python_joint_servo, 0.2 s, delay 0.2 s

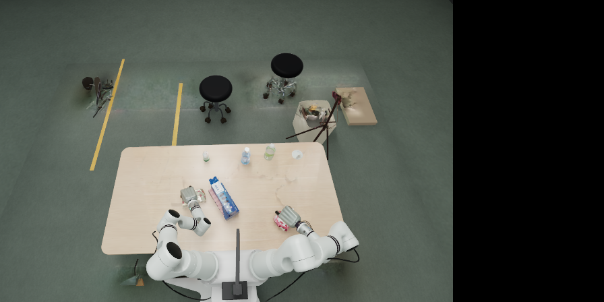R joints 15 -88 -13 -64 -101 73 -34, 255 -326 58, 0 0 -100, 69 73 0, 97, tips -28 76 134, -32 164 131, -37 89 85, -45 91 64, -61 91 54. L joints -56 -120 -10 -62 3 82 52, 395 222 17, 2 -8 -100, 94 34 -1, 99, tips -5 74 136, 5 163 135, 16 87 86, 30 90 69, 48 90 62. Camera -90 31 1440, 50 -2 -87, -2 -100 0
right.servo_j([0.262, -1.543, -0.223, -1.124, -1.765, 1.267, -0.593])
right.gripper.move(0.097)
right.move_thumb(-0.028, 0.076, 0.134)
right.move_index(-0.032, 0.164, 0.131)
right.move_middle(-0.037, 0.089, 0.085)
right.move_ring(-0.045, 0.091, 0.064)
right.move_little(-0.061, 0.091, 0.054)
left.servo_j([-0.973, -2.088, -0.166, -1.075, 0.059, 1.432, 0.916])
left.gripper.move(0.099)
left.move_thumb(-0.005, 0.074, 0.136)
left.move_index(0.005, 0.163, 0.135)
left.move_middle(0.016, 0.087, 0.086)
left.move_ring(0.030, 0.090, 0.069)
left.move_little(0.048, 0.090, 0.062)

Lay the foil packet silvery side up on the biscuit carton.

right.gripper.move(0.103)
right.move_thumb(-0.028, 0.077, 0.134)
right.move_index(-0.032, 0.163, 0.132)
left.servo_j([-0.972, -2.090, -0.164, -1.071, 0.060, 1.429, 0.914])
left.gripper.move(0.097)
left.move_thumb(-0.005, 0.074, 0.135)
left.move_index(0.005, 0.162, 0.135)
